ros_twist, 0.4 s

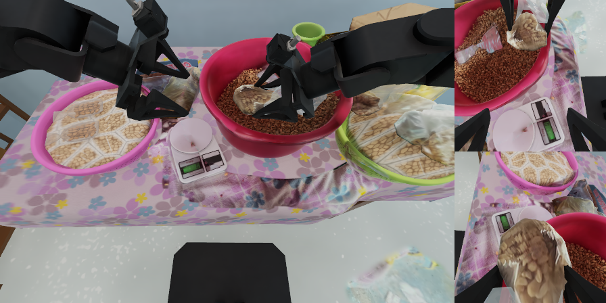R 486 -38 270, 18 74 -64, 96 0 27, 55. L 472 103 303, 17 -74 -65, -98 -5 -20, 77. Base. Camera 219 24 529, 51 -1 -86, 0 -100 1

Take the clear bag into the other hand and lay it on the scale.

right_twist: {linear: {x: -0.012, y: 0.053, z: 0.002}, angular: {x: 0.02, y: -0.02, z: 0.00}}
right_gripper: {position: 0.050}
left_twist: {linear: {x: -0.017, y: -0.051, z: 0.006}, angular: {x: -0.03, y: -0.08, z: -0.07}}
left_gripper: {position: 0.078}
cmd_vel: {linear: {x: 0.000, y: 0.000}, angular: {z: 0.000}}
